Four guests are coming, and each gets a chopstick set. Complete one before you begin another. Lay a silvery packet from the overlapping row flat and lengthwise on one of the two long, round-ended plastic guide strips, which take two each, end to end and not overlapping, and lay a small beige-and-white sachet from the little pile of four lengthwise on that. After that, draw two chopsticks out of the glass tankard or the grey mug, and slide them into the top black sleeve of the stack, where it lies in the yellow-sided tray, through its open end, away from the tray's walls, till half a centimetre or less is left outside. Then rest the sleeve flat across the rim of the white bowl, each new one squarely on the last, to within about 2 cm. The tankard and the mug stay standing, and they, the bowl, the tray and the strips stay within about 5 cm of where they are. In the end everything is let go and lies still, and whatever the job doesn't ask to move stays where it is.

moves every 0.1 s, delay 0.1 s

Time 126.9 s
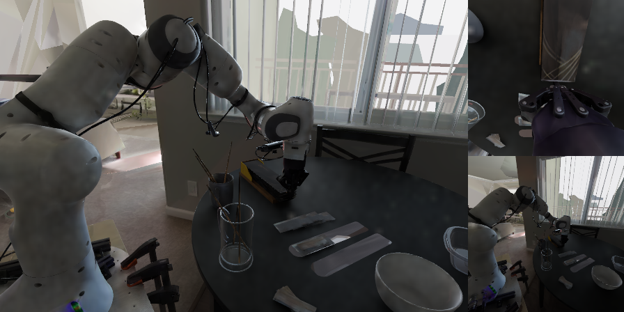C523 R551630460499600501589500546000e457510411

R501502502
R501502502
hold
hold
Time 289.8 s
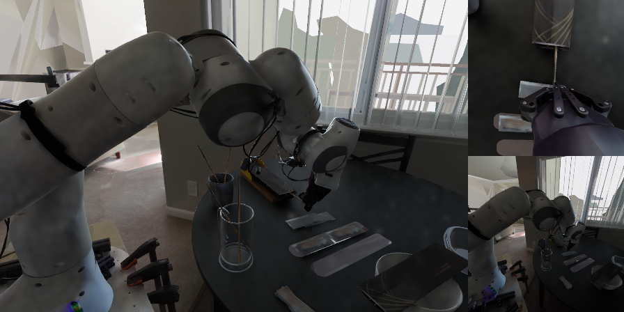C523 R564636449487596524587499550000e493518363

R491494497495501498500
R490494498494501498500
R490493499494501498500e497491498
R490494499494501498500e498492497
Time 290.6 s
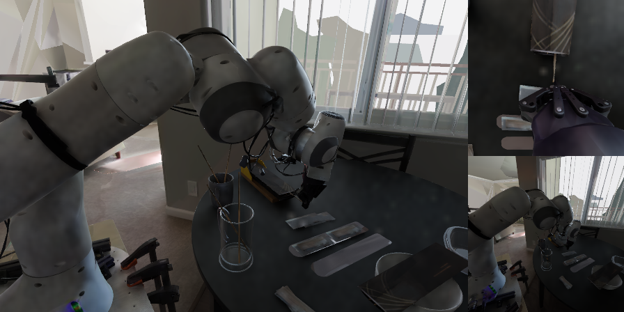C523 R563636452492598517587498549000e493517365

R491496493
R491496494
R491496494
R492496494
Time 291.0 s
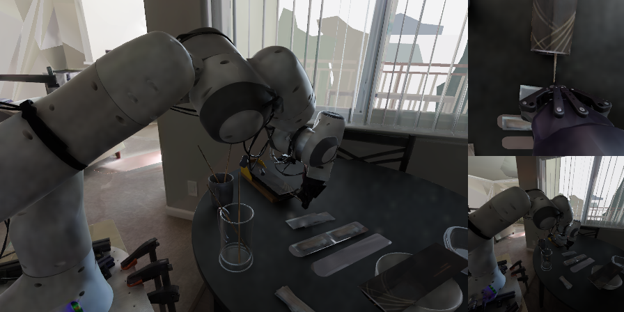C523 R562636452492598516587499549000e493517365

R494495494
R496495495
R498497496
R499498498
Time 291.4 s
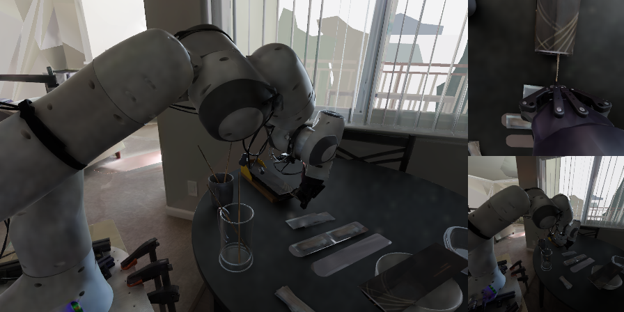C523 R561635450491598515587501548000e492516365

hold
hold
R501501502
R501501502
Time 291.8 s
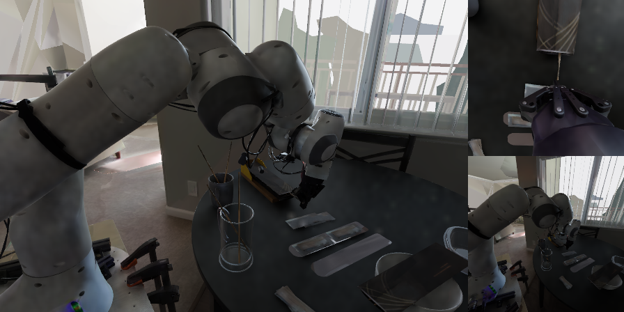C523 R560634450491598515587501549000e492515364

R501501502
R501501502
R502501502
R502501501
R502501501
R502501501
R502501501
R502501501
R502501501
R502501502
R500501502499501499500
R497501503499503499500
R495501507496502498500
R494501510494502496500
R493501512492501495500e498501512
R494499512491501494500e498502513
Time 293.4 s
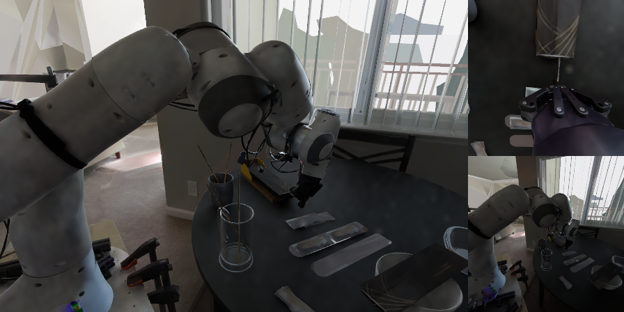C523 R559635452492599513588501547000e492515366

R494498511490501495500
R494498511491501496500
R495499511492501497500
R495500511493501497500e501509509
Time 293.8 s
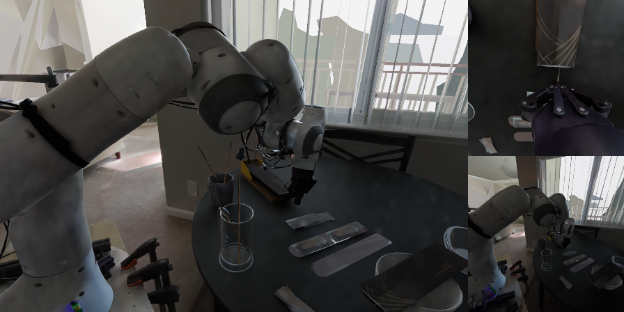C523 R556634456497600505589500546000e491515370

R496501510495501498500e503511504
R497502510497501499500
R498503508
R498503507
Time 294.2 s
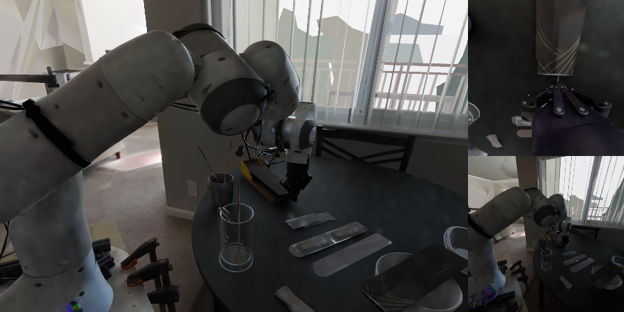C523 R554634459500600500589500545000e491516372

R497503508e506513496
R496502509e506514495
R495502509
R496502508
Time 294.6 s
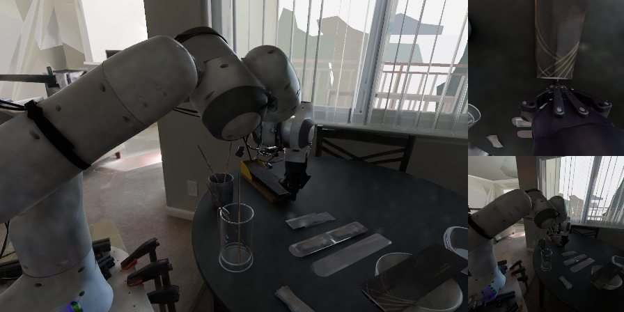C523 R553634461501600499589500545000e491518372

R498502505
R498502503e504509495
R498501502e504508495
R498501501
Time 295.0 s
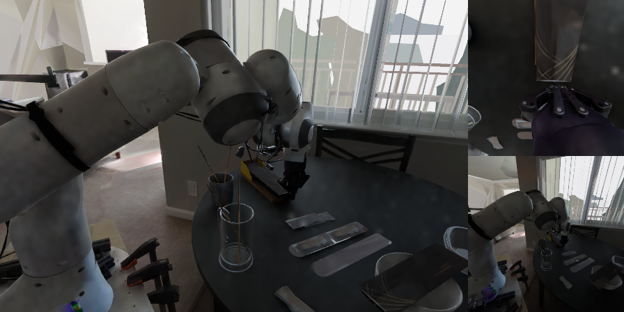C523 R553634462501600499589500545000e492520372

R499502501
R498502501
R498501502
R498501502
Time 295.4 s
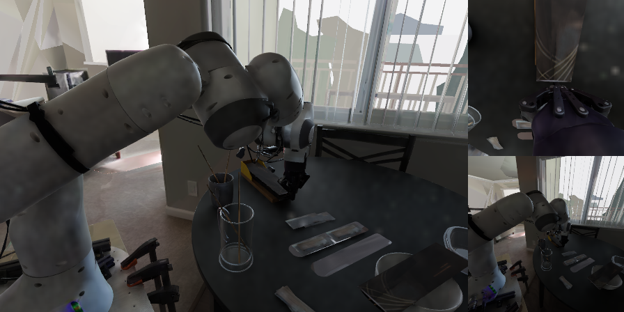C523 R553634462500600499590500545000e493521371

hold
hold
hold
hold
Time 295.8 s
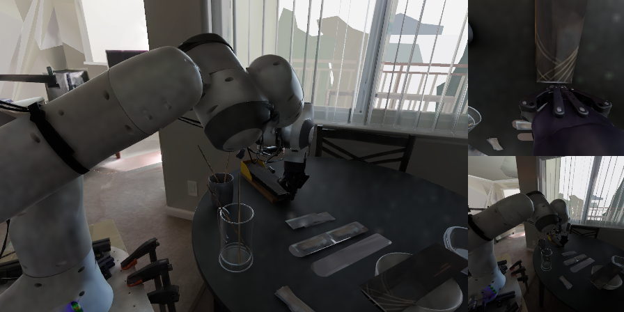C523 R553634463500600500589501545000e493521371

R502495496500500500540
R503491493500500500540
R502485492500500499540
R500480491500500499540
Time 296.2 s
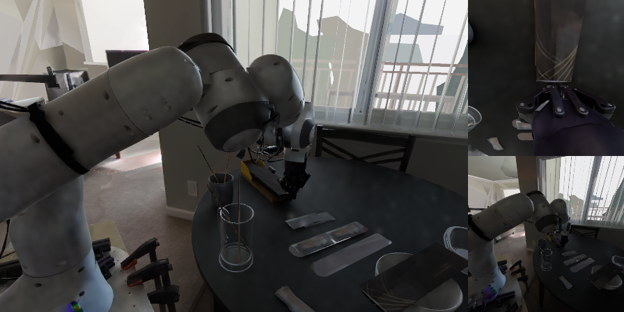C523 R553634462499600500590500544017e493521370

R495477494499499499540e499486487
R490475496499499499540e498485488
R486479504498499499540
R484485510499500500540
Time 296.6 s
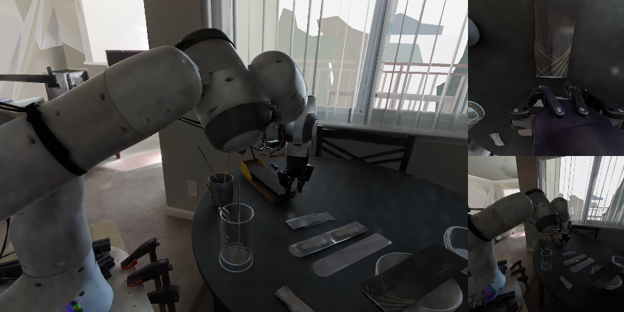C523 R554628463499600501590500544053e493520368

R483494514498500499532
R484500516498500499523
R487502512498500499514e499503508
R491507509498500499505e501507506
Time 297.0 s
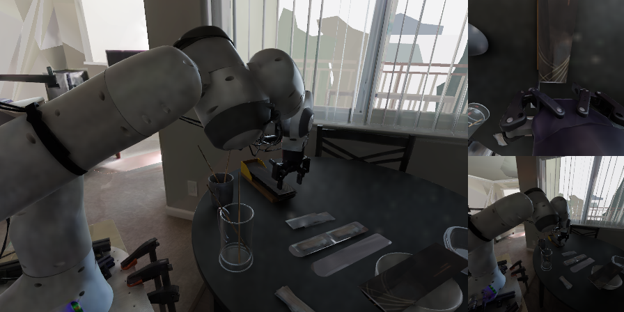C523 R550626467499600502590500544087e493520368

R494511507
R496513505
R497514504
R498513505
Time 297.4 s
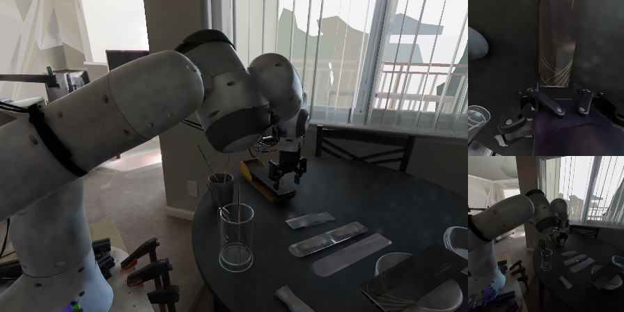C523 R548628468500600500590500544089e493522369

R498512505
R499511505e503513502
R499512506e503514501
R498509506
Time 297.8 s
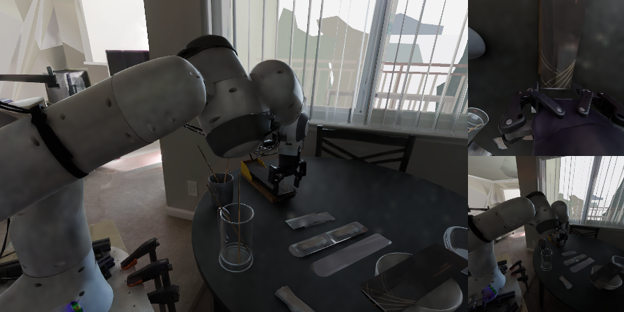C523 R548631468500600500590500544089e494524369

R498507504
R498504503
R498501502
R497500502
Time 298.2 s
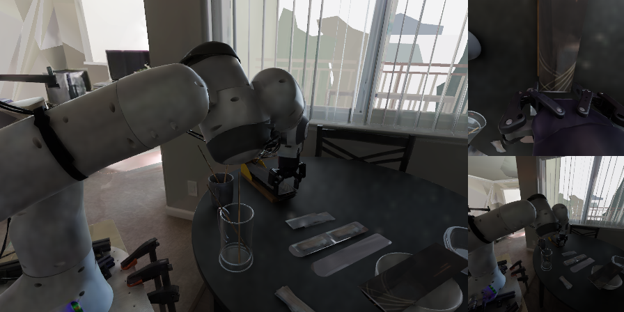C523 R549633469500600500590500544089e495527369

R497500502
R497500501
R497501501
R498501500
